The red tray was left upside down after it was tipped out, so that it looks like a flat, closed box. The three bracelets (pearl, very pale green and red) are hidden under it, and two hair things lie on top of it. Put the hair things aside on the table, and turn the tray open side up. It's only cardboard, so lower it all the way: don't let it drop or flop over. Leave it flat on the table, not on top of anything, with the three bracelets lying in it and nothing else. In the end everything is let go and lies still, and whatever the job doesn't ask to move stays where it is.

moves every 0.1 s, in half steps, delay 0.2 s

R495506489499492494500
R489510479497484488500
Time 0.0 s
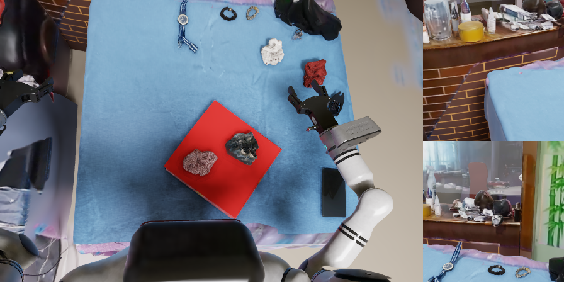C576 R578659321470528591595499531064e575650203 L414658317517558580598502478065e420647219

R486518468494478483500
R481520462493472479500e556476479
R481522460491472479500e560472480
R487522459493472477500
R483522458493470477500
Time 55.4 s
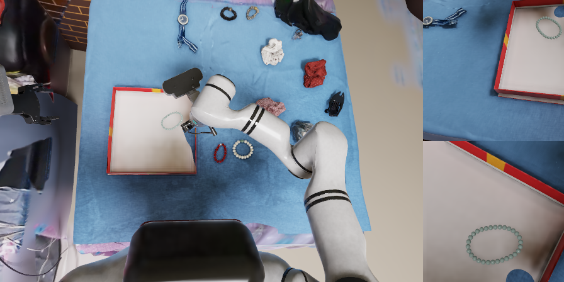C576 R510701302493599510586501552000e561620267 L418675306540586532521525406064e391618229

R578502478495510495500
R555502485496506497500
R554502483496506497500
R564502478496508497500
R578502476496508497500
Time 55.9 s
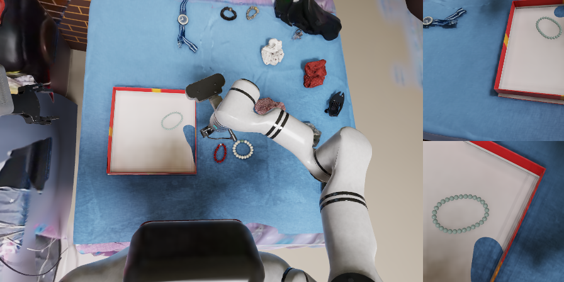C576 R523701298496600507588501548000e571620266 L418675306540586532521525406064e391618229

R555502485496506499500
R554502483496506497500
R562502478496508497500
R577502474495508495500
R554502483496506497500
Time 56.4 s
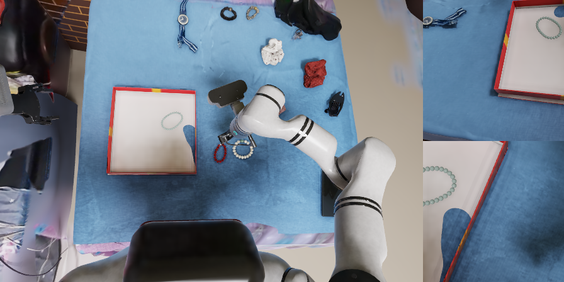C576 R538701292497600503590501543000e583621261 L418675306540586532521525406064e391618229

R537524489
R529542490498504500500
R531544488e507526475
R521536489498504498500e501524480
R511524493
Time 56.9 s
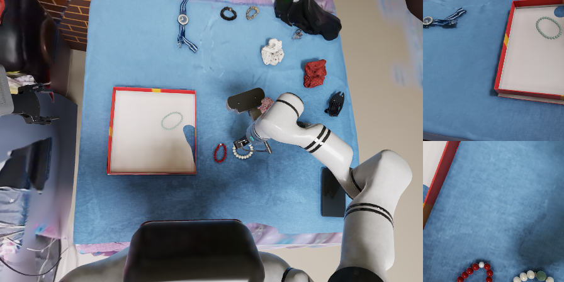C576 R549706289499600501592501539000e590622256 L418675306540586532521525406064e391618229

R506520497
R504522498
R501522496
R501518496
R502516498
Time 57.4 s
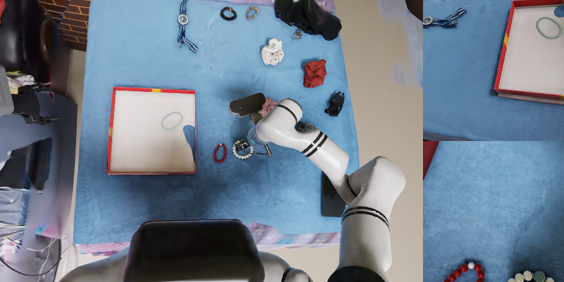C576 R551712288499600500592500538000e590625253 L418675306540586532521525406064e391618229

R504516498
R504516498
R504512498
R502506498
R502504498
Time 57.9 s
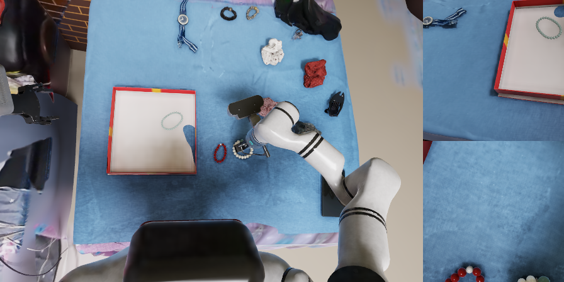C576 R551716288499600500592501538000e589627252 L418675306540586532521525406064e391618229

R504502498
R504502498
R504502498
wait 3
R500492500
R500484500
R500486500500500500540
R500494502500500500540
R500498502500500500540
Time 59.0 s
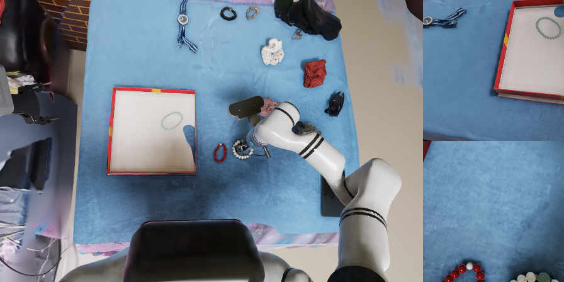C576 R551715287500600500592500538005e589627252 L418675306540586532521525406064e391618229

R500498502500500500535
R500498502500500500522
R500498502500500500519
R500498502500500500518
R500498500500500500518
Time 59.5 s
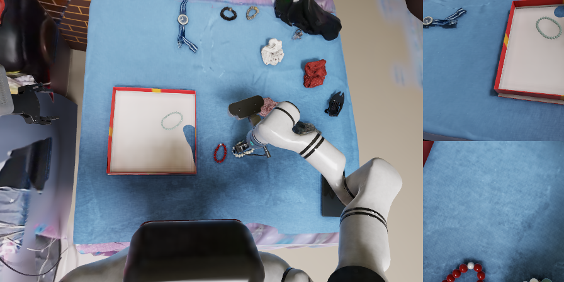C576 R551715288499600500592501538045e590626253 L418675306540586532521525406064e391618229

R500480500500500500518
R500460500500500500518
R492448503502500500518
R488444500502500500518
R486450500500498500518
R488458500500498500518
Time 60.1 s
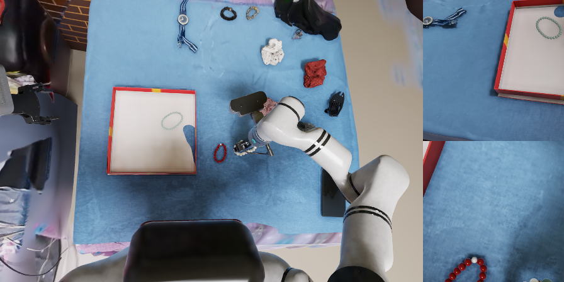C576 R550707287500600500593500538045e591624254 L418675306540586532521525406064e391618229

R492478499500500500518
R498494500500500500518
R500500500500500500518
R500500500500500500518
R473500495500504500518
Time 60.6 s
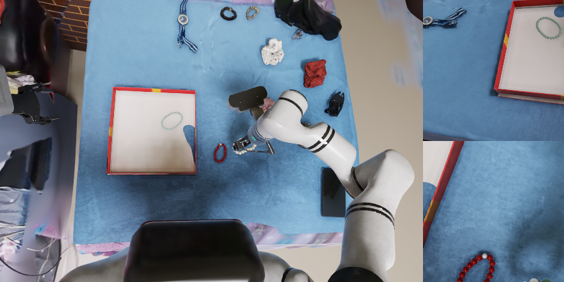C576 R548700287500600500592500538045e589621257 L418675306540586532521525406064e391618229

R449498492500508500518
R428500489500506500518
R428500489500506500518
R430500489500504500518
R432500488500504500518
R428500487500506500518
